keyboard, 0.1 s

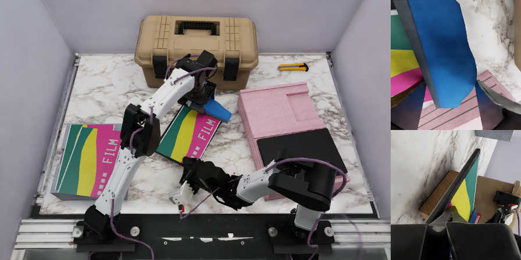R -36 899 378, -74 46 49, -38 -89 26, 0. L 39 886 605, 7 97 23, 45 -24 86, 65. Camera 960, 0 87 49, 100 0 0

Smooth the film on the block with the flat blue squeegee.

L> d1 w3 q1 x18
